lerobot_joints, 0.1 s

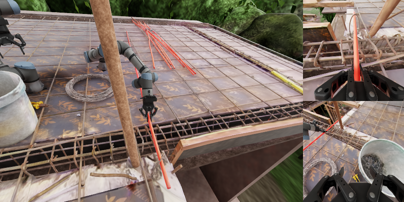R joints -72 -53 -111 -77 83 16, 371 -404 426, 49 2 -87, 0 -100 -2, 88. L joints -92 -153 -48 -35 71 26, 960 82 64, 52 -35 -78, -56 -83 0, 21. Camera 1401 -472 796, -49 61 -62, 72 68 10
{"right_j1.pos": -72.2, "right_j2.pos": -52.7, "right_j3.pos": -111.2, "right_j4.pos": -77.4, "right_j5.pos": 82.6, "right_j6.pos": 15.8, "right_grip.pos": 100, "left_j1.pos": -92.4, "left_j2.pos": -153.2, "left_j3.pos": -47.6, "left_j4.pos": -35.1, "left_j5.pos": 71.0, "left_j6.pos": 25.5, "left_grip.pos": 24}

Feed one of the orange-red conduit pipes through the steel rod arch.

{"right_j1.pos": -72.2, "right_j2.pos": -52.7, "right_j3.pos": -111.2, "right_j4.pos": -77.4, "right_j5.pos": 82.6, "right_j6.pos": 15.8, "right_grip.pos": 100, "left_j1.pos": -92.7, "left_j2.pos": -154.6, "left_j3.pos": -44.9, "left_j4.pos": -36.3, "left_j5.pos": 71.1, "left_j6.pos": 25.3, "left_grip.pos": 0}
